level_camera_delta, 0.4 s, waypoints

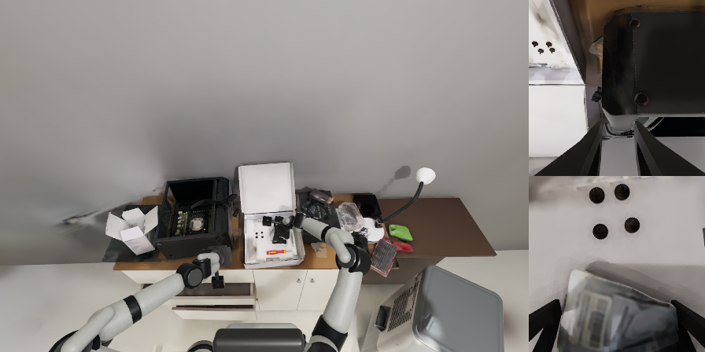R 19 1090 582, -46 89 4, 10 1 100, 82. L -201 903 416, -5 76 64, -100 0 -7, 24. Camera 1127, -2 75 66, 100 3 0

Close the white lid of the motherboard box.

R500484500500500500508 L500500500500500500501
